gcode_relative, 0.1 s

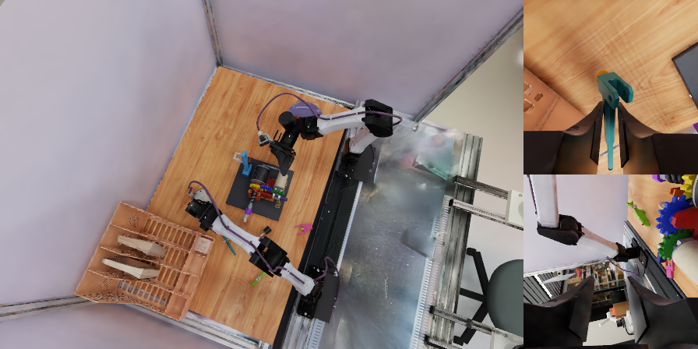R 264 -74 216, 14 97 -17, -6 -17 -98, 44. L 473 176 46, 24 -19 -95, -60 -80 1, 15. Camera 214 303 1349, 10 -28 -95, -94 -34 0

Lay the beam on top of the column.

T1 G91 G1 X0.0 Y0.0 Z0.0 A0.0 B0.0 C0.0 S45.1
T2 G91 G1 X0.0 Y0.0 Z0.0 A0.0 B0.0 C0.0 S0.0
